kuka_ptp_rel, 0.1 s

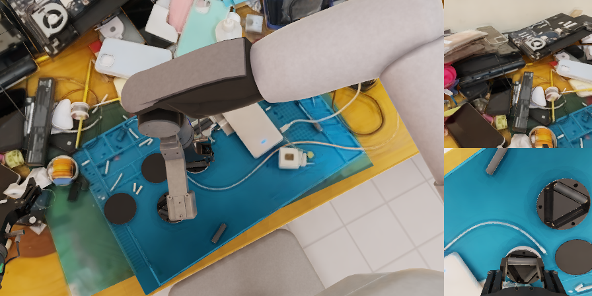R joints 100 2 -129 -76 24 -2 65, 390 -3 45, -6 -12 -99, 41 90 -14, 43. L joints 8 19 -19 -118 3 54 -41, 469 323 126, 79 -20 -58, -26 -97 -3, 70. Camera 158 52 810, 29 -15 -95, -45 -89 0

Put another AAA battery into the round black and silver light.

R: PTP_REL {A1 -0.09, A2 -0.02, A3 -0.04, A4 0.05, A5 -0.05, A6 -0.05, A7 -0.05}
R: GRIP(39.6)
